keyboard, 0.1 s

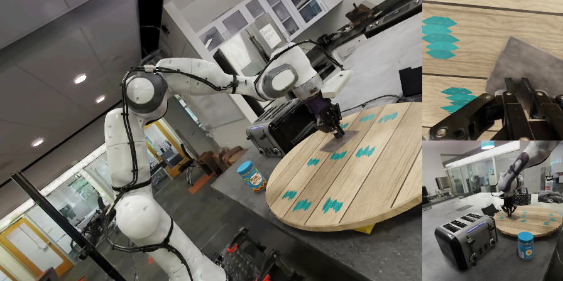R 265 359 729, -1 100 0, -84 -1 -54, 15. Camera 432, -12 15 98, 78 62 0

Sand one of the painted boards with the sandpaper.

> x1
